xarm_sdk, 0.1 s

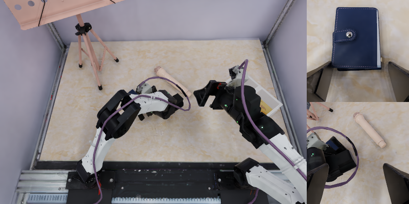R 271 -156 257, 87 39 -32, 23 -87 -43, 91. L 347 103 24, 60 65 -47, 73 -68 0, 91. Camera -158 15 962, 48 3 -87, 1 -100 -3
right.set_servo_cartesian([271.1, -156.5, 256.9, -126.5, -57.5, -34.0])
right.set_gripper_position(850)
left.set_servo_cartesian([347.5, 103.2, 24.1, 179.8, -62.2, 47.2])
left.set_gripper_position(850)

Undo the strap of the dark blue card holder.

right.set_servo_cartesian([271.2, -156.5, 257.0, -126.5, -57.5, -34.0])
left.set_servo_cartesian([348.5, 113.2, 19.7, 181.2, -63.6, 46.5])
left.set_gripper_position(715)
